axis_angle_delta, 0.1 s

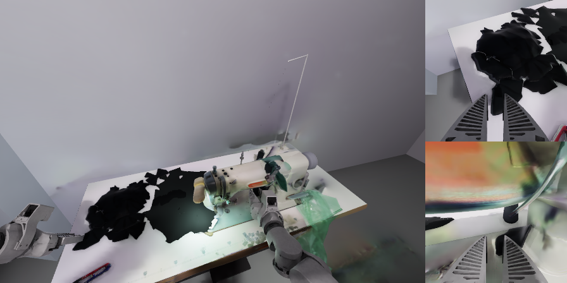R 593 -172 38, 94 2 -33, 2 -100 -1, 33. L 376 519 45, 52 -8 -85, -13 -99 1, 32. Base. Camera 49 23 667, 84 1 -54, 1 -100 0

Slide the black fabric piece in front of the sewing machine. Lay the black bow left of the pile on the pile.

right position: 2.2 -0.7 -1.2; rotation: -0.18 0.36 0.92 2.1; gripper: 2.6
left position: 0.9 -0.3 -1.4; rotation: -0.89 -0.46 0.06 0.4; gripper: 3.2
base: 0.0 0.0 0.0
